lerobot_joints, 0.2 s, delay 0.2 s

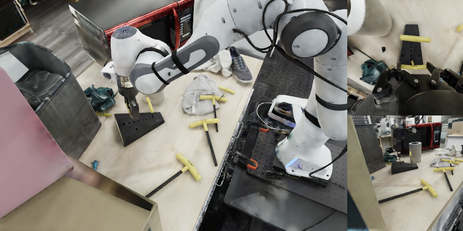R joints 13 25 5 -100 0 130 -32, 645 203 107, 6 5 -100, -74 67 -1, 84. Camera 246 659 824, 26 -56 -79, -90 -43 0
{"j1.pos": 12.8, "j2.pos": 25.3, "j3.pos": 4.6, "j4.pos": -100.5, "j5.pos": 0.0, "j6.pos": 129.6, "j7.pos": -31.8, "grip.pos": 100}

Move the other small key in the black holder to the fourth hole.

{"j1.pos": 12.7, "j2.pos": 22.6, "j3.pos": 4.4, "j4.pos": -100.8, "j5.pos": -0.3, "j6.pos": 126.7, "j7.pos": -31.6, "grip.pos": 100}
